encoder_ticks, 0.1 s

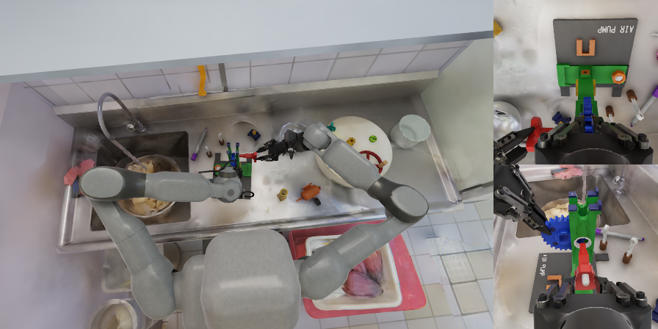R joints 38 25 -78 97 59 -21 -52, 487 -113 235, 10 70 -70, 99 -14 0, 32. L joints -55 -68 85 -121 19 6 68, 437 -3 246, 50 -6 -86, 13 99 0, 12. Camera 75 -44 1285, 34 -2 -94, -10 -100 -2
2479,2337,1162,3156,2717,1812,1457,32,1426,1273,3011,672,2262,2112,2816,12

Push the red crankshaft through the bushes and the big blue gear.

2479,2337,1162,3156,2717,1812,1457,0,1429,1272,3014,681,2265,2107,2813,0
